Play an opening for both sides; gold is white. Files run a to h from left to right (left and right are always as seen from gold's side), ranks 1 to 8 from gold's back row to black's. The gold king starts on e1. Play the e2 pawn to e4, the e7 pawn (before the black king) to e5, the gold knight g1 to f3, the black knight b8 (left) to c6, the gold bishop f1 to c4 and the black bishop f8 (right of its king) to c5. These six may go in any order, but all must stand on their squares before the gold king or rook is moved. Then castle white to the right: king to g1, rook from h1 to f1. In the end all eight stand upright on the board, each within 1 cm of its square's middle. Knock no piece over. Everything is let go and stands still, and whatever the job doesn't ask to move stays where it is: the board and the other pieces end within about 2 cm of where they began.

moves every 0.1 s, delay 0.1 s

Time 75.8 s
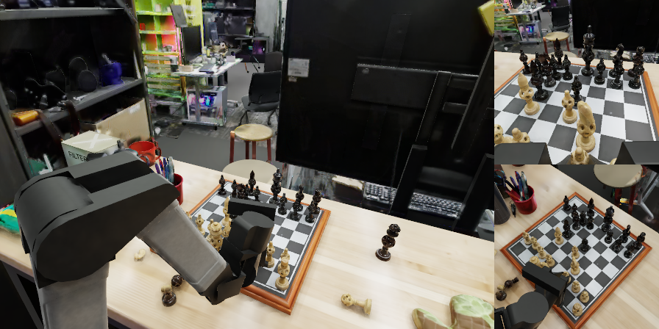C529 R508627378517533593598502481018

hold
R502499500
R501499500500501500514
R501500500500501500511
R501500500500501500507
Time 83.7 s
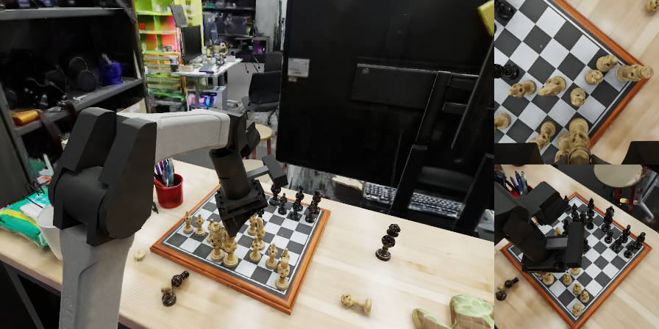C529 R494613374528596505522498402025

R499500500500500500495
R499500500500500500495
R499500500500500500495
R500500500500500500505
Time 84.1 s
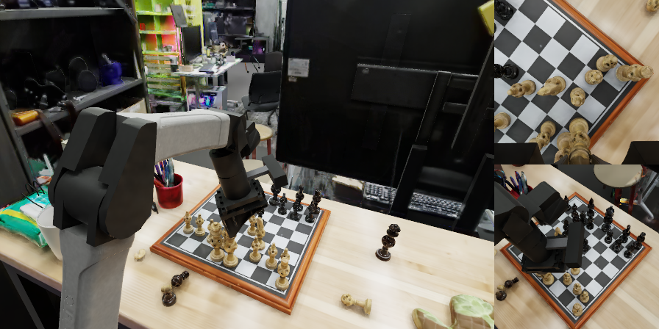C529 R494613374528596505522498402025

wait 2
R502495500
R504489499
R504482499500497500500
R504476501500495500500
R511474495501492500500
R517474488501490499500
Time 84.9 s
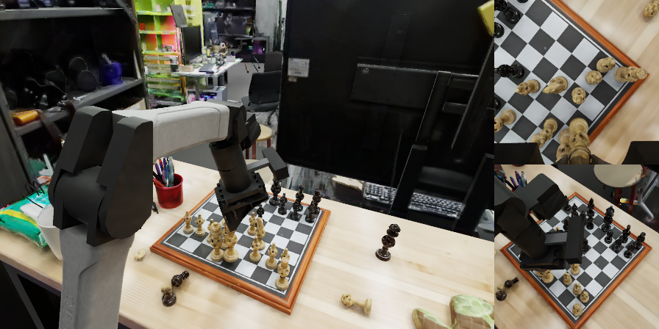C529 R494608374528596506524499403025

R527483481500488499500
R533487478500486499500
R536495482500484499500
R537502487500483499500
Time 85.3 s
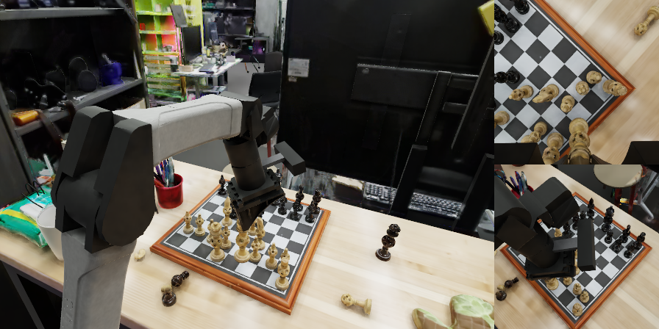C529 R502604368527596508531499405025

R531508495501484499500
R526515501501485499500
R515519507501488499500
R507523509501491500500
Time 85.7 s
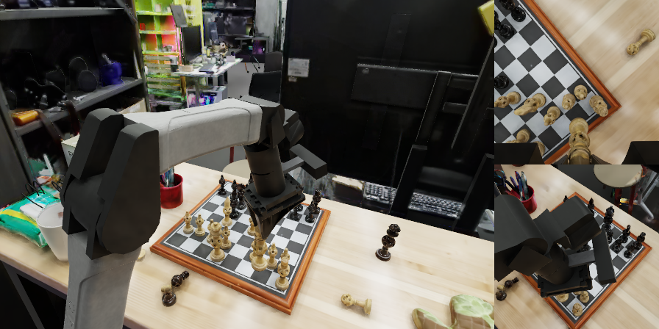C529 R511604364527596512542499409025

R502523507499494500500
R502520506499496500500
R504519506499497500500
R504521505498498501500
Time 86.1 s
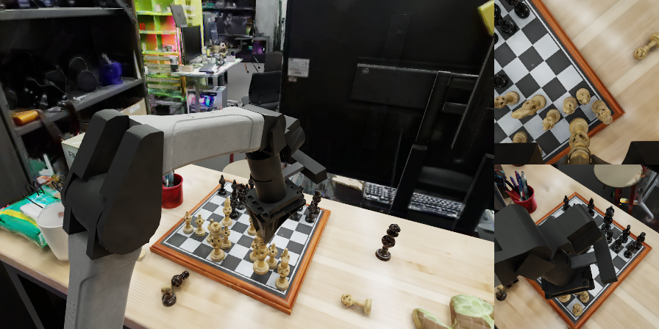C529 R511607364526596513545500411025

R503520504498498501500
R503519503498498502500
R503517503498498501500
R503515503498498501500
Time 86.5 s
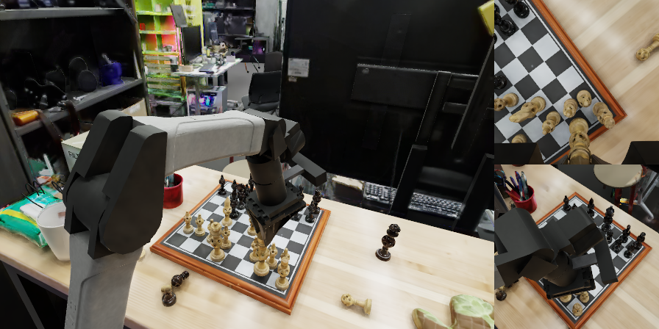C529 R512609365526596513546500411025

R502514503498498501500
R502514502498498501500
R502515501498498501500
R501513501
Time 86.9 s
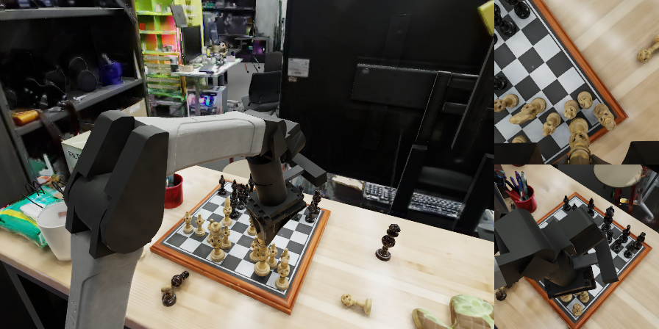C529 R512610365526596513546500411025

R501508501
R501502502
R501499502
R501499501
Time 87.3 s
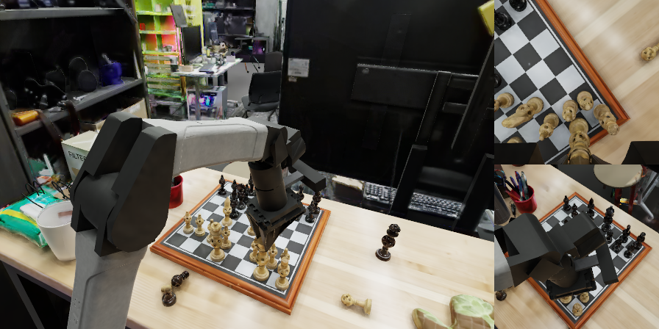C529 R512613365525596512547499412025

R501499501
R501499501
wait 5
R501500501500500500521
R501499501500500500521
R500500500500500500515
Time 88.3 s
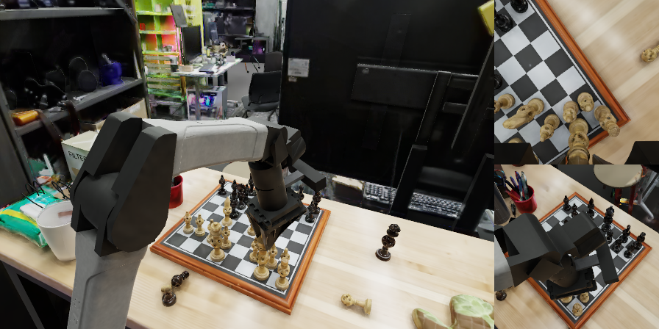C529 R512613365525596513548499412039

hold
R499499499
R498499498
R498499498
R497492497501500500500
R495484496502500498500
R491482494504500497500
R488481491505499495500
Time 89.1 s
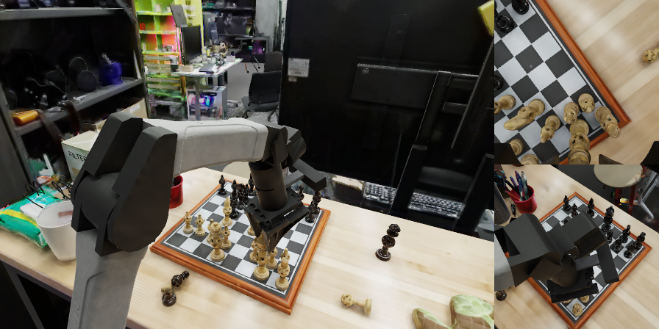C529 R512613365526596513548499412046

R484481490507498491500
R484484492509497488500
R486487494512496485500
R491488494513495482500
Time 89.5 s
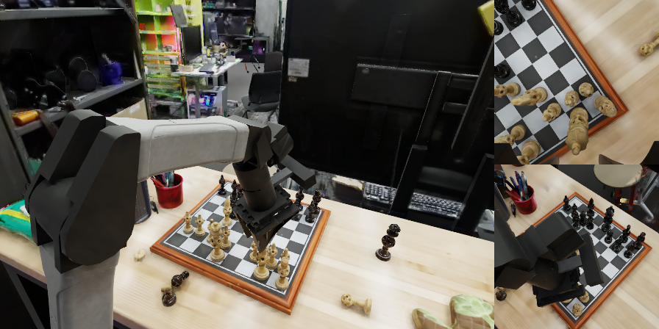C529 R506610362530594519550502413046

R500489491515495479500
R506489489516495477500
R514490489517494475495
R519491490518494474495
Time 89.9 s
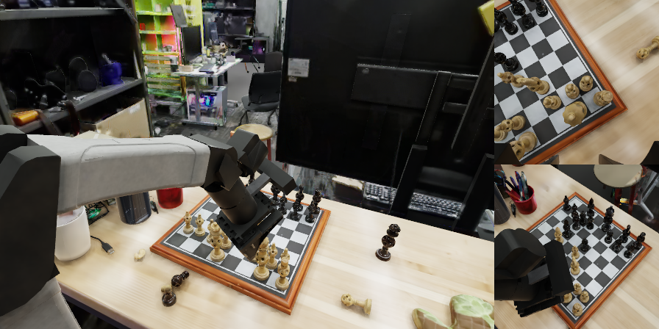C529 R502610356541585531556504417044

R527492493518494474492
R533492494518495475494
R536494501516494477491
R536495507514493479500
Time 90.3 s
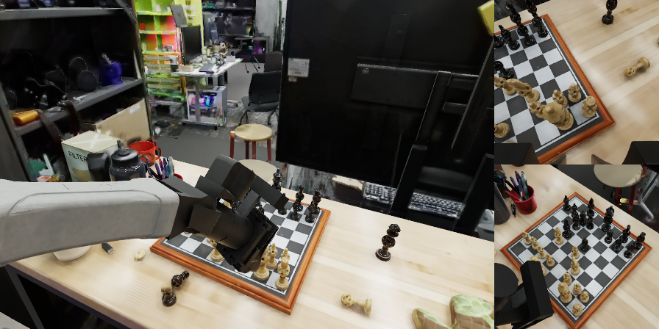C529 R507613350556571544560502420030

R534497513512493482500
R532499516510493485500
R526501517508495489500
R520501515506496492500
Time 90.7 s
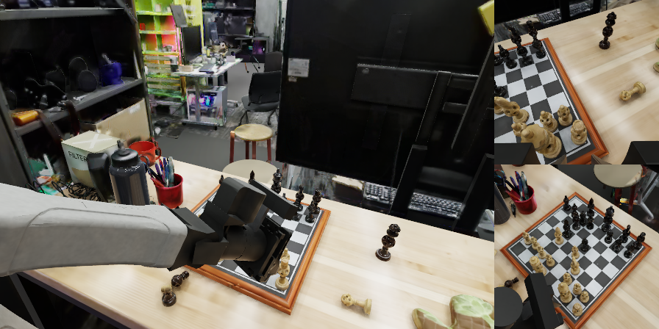C529 R516615352562559552563501423028

R512498511504497494500
R507496506503499496500
R504495502502500497500
R503496500
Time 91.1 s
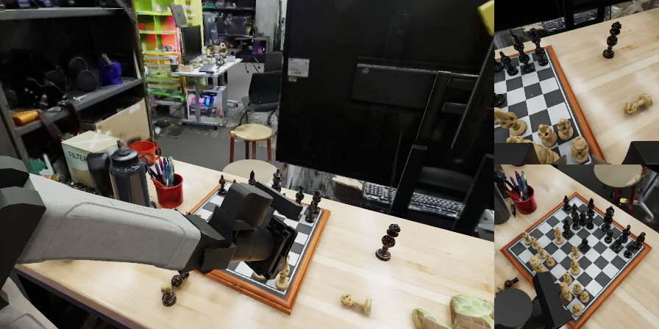C529 R520616355563554556566501425028

R502497499
R502498499
R502498499
R501499498
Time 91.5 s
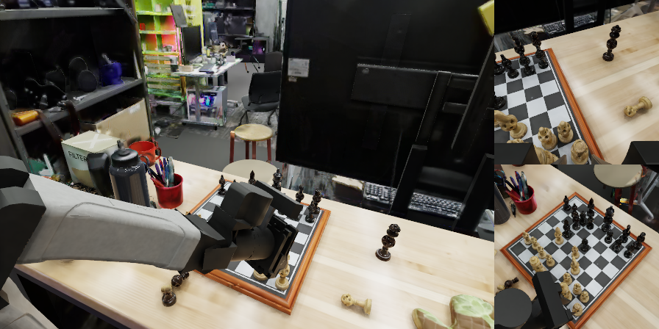C529 R520616356563553556566501425028

R500500498
R499501498
R499501498
hold
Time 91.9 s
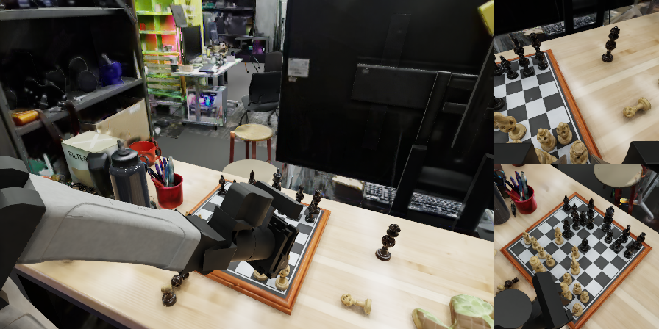C529 R521616356564553556566500425028

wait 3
R502502504
R504506508
R507509511
R509513512
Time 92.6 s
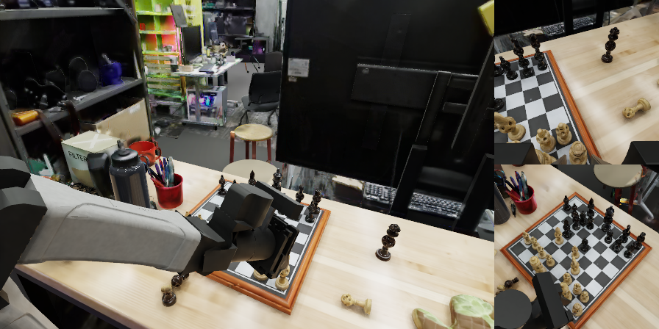C529 R521616356564552556566500425028

R508511510
R507505509
R506499509
R505497508
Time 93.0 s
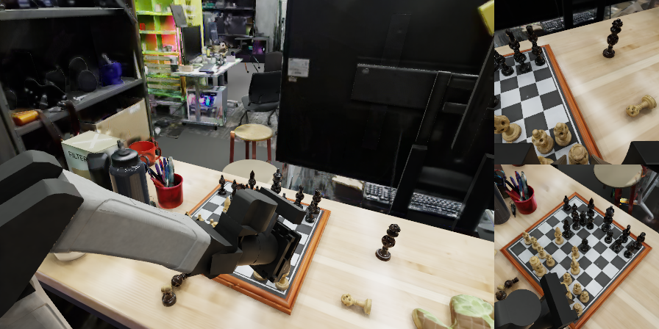C529 R522620357563554556566500425028

R504498507
R503499507
R503499506
R503499505
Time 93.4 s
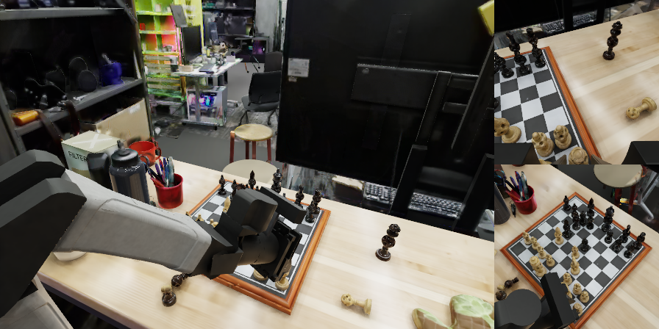C529 R523620357564553556566500425028

R503497505
R502496504
R500498502
hold
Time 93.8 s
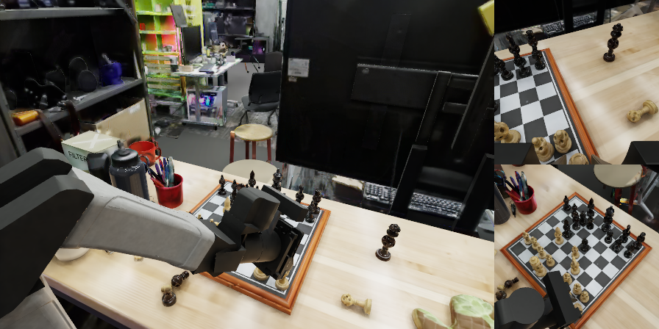C529 R524619359564552556566500425028

hold
hold
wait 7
R499501499500500500495
R499501499500500500495
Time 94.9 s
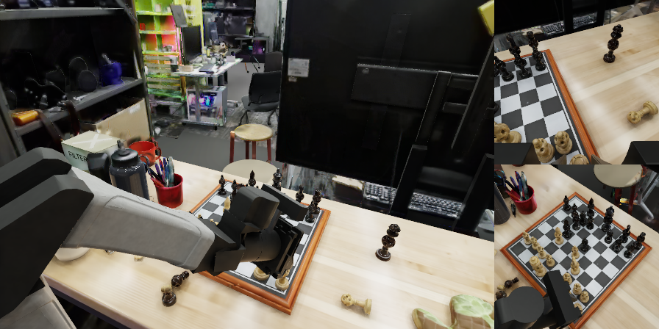C529 R524619359564552556566500425028

R499501499500500500490
R499501499500500500490
R499501500500500500491
R499501499500500500493
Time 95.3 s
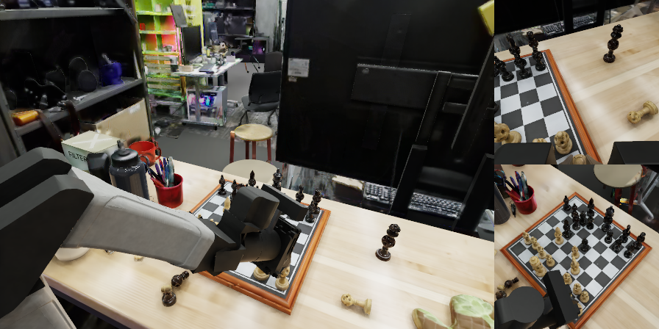C529 R524619359564552556566500425014

R499501499500500500495
R500501499500500500494
R500501499500500501505
hold
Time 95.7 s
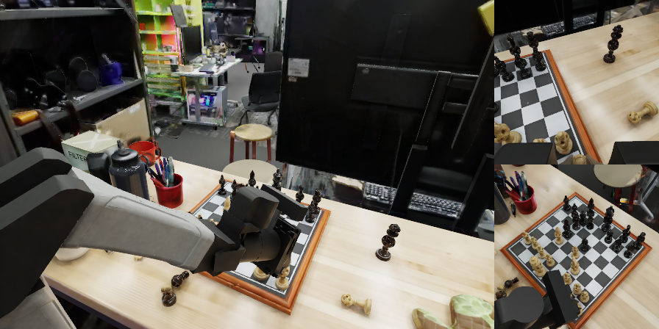C529 R524619359564552556566500425013

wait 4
R501487499501499499500
R503473499502499497500
R499464494502499497500
R497457491503500497500
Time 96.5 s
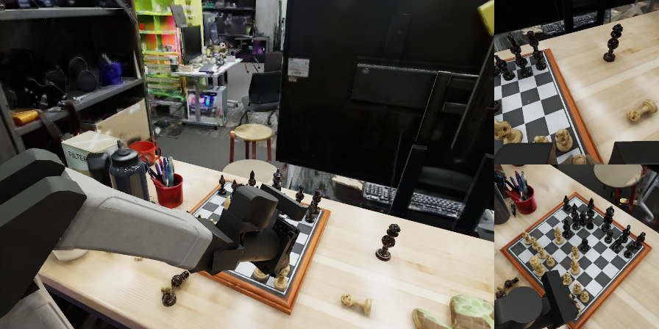C529 R523619358564553556566501425013

R488461486502500497500
R478470483
R468483485500501500500
R461495486
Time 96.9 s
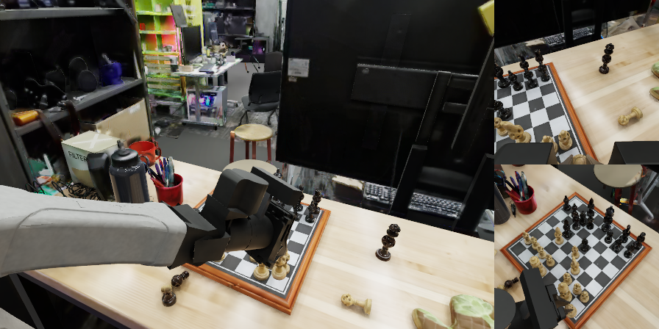C529 R519605354567547558565501424013

R458506497497502503500
R460510504497503504500
R470515515496505504500
R479520522495507504500
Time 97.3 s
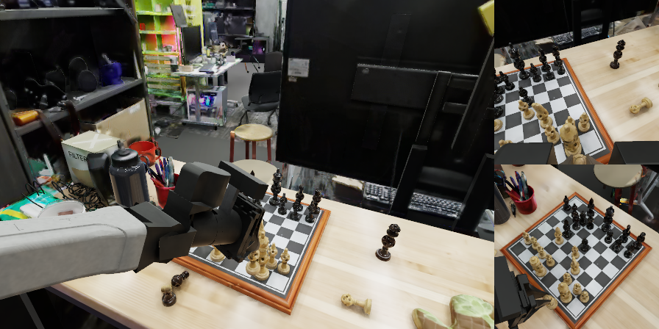C529 R505604356564548560568502427013

R492520527495508502500
R502516531497508500500
R512503532502507497500
R519494534506506495500
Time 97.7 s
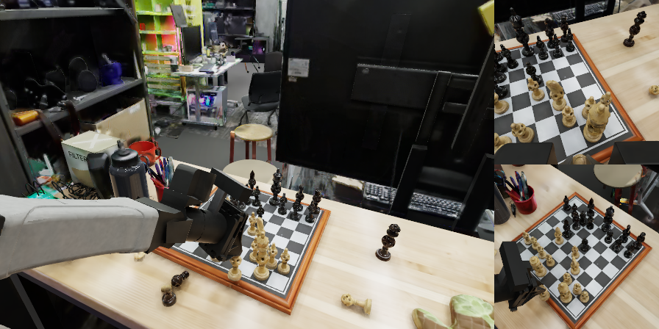C529 R499616363562559553566498425013

R520494526508505495500
R518497518507503495500
R513497511506502496500
R509498508505501496500
